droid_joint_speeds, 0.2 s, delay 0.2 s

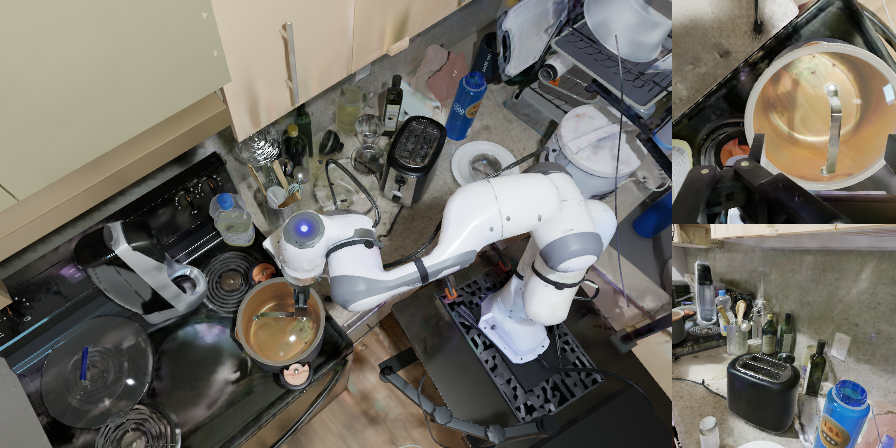R joints 46 6 24 -98 -5 107 8, 233 562 304, 6 4 -100, -88 47 -4, 87. Camera -120 665 1344, 40 -22 -89, -47 -88 1

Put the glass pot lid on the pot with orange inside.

[0.02, 0.01, -0.02, 0.01, 0.00, 0.00, 0.00, 0.00]
